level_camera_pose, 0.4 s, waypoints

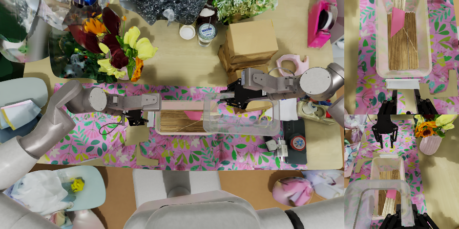R 160 759 215, -76 65 6, 6 -2 100, 18. L -91 841 172, 47 88 0, -1 0 -100, 30. Camera 973, 0 98 20, 100 0 0
R540690304424565506506498600018 L477710293547588500499500400030

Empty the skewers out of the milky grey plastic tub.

R546684304421560512515500599000
